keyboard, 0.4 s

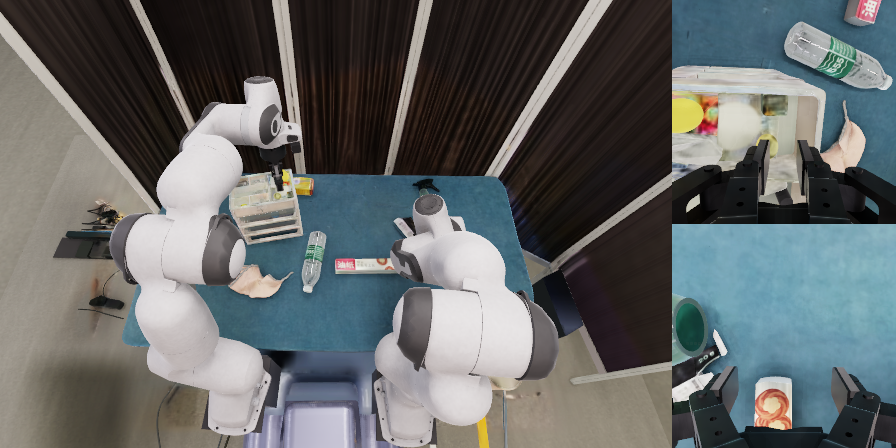R 320 1048 466, 29 96 1, 2 1 -100, 64. L -178 911 650, 4 97 -26, 22 -26 -94, 21. Camera 1187, 0 87 48, 100 0 0

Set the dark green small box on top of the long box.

L> f1 z15
